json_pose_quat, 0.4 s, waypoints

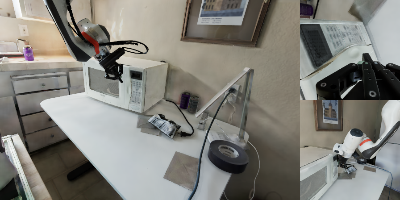R 589 181 232, 56 -13 -82, -81 12 -57, 0. Camera 75 -511 461, 70 61 -37, 68 -73 8
{"arm": {"position": [0.589, 0.181, 0.232], "rotation": [0.177, -0.618, 0.727, -0.242], "gripper": 0.000}}

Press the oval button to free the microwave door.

{"arm": {"position": [0.600, 0.166, 0.171], "rotation": [0.222, -0.580, 0.730, -0.286]}}
